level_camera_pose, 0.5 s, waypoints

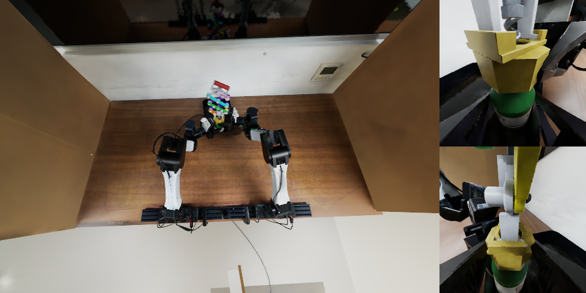R -4 787 479, -98 5 19, 19 -3 98, 61. L -26 839 472, 83 18 53, 53 1 -85, 66. Camera 910, -1 93 37, 100 1 0
R499697370402505519519497598061 L493710368583518553553501415066

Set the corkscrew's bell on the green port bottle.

R499696369413505549549500587020 L494710368583518552553501415025
